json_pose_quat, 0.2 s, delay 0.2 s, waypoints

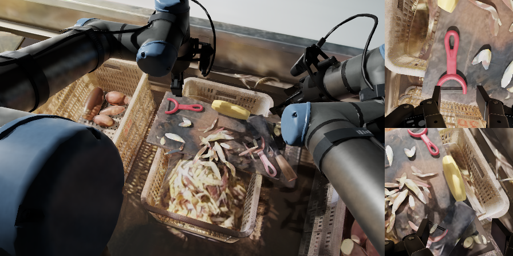R 591 -109 481, 18 46 -87, 93 -37 0, 74. L 605 194 408, 0 -1 -100, -98 -22 0, 45. Camera 152 -1 1053, 44 15 -88, 30 -95 -1
{"right": {"position": [0.591, -0.109, 0.481], "rotation": [0.144, -0.798, -0.544, -0.214], "gripper": 0.074}, "left": {"position": [0.605, 0.194, 0.408], "rotation": [0.003, 0.780, -0.625, 0.000], "gripper": 0.045}}

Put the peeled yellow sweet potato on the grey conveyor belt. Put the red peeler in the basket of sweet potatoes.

{"right": {"position": [0.639, -0.044, 0.407], "rotation": [0.175, -0.706, -0.660, -0.189]}, "left": {"position": [0.614, 0.188, 0.360], "rotation": [0.001, 0.780, -0.626, 0.002], "gripper": 0.046}}
